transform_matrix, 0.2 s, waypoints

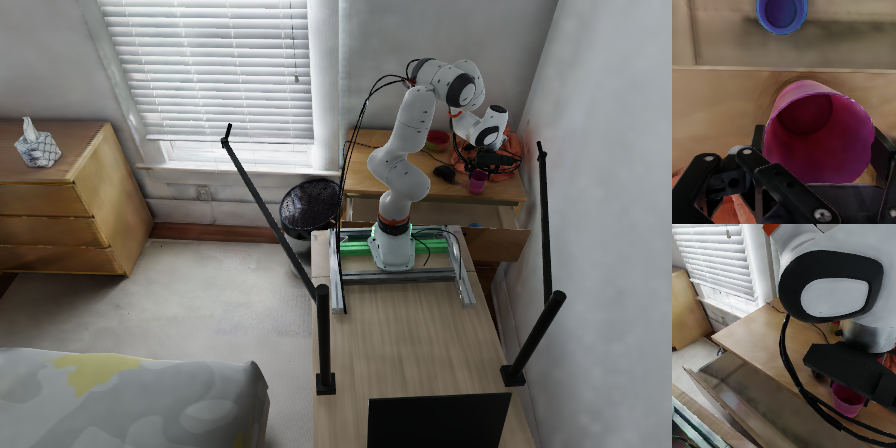R 301 -418 71, 1 0 -100, 11 99 0, 75. Camera -1206 252 1310, 71 -2 -71, -3 -100 0
matrix: -0.994 0.109 0.013 0.301 0.109 0.994 -0.002 -0.418 -0.013 0.000 -1.000 0.071; gripper: 0.075

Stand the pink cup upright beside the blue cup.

matrix: -0.994 0.109 0.015 0.301 0.109 0.994 -0.007 -0.418 -0.016 -0.005 -1.000 0.098; gripper: 0.035
